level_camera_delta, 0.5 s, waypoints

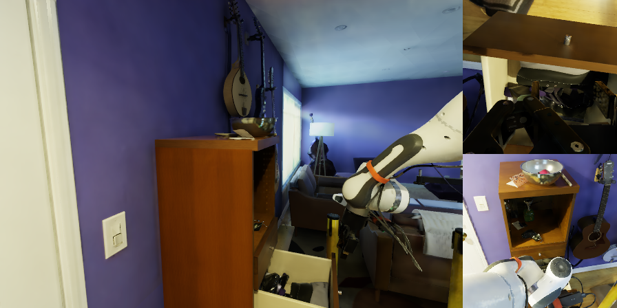R 395 462 778, -23 97 13, -28 6 -96, 60. Camera 643, 0 12 99, 100 2 0

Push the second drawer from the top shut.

R522575501498508505500
